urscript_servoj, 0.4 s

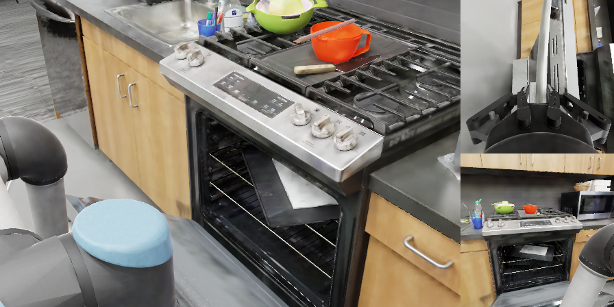R joints -123 4 68 -38 150 127, 384 450 -378, 95 -13 -28, 26 -14 95, 41. Camera -404 -338 649, 77 36 -52, 43 -90 0
servoj([-2.1419, 0.0701, 1.1940, -0.6580, 2.6238, 2.2210])
rq_move(132)

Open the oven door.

servoj([-2.1117, 0.1491, 1.1083, -0.6945, 2.6710, 2.1716])
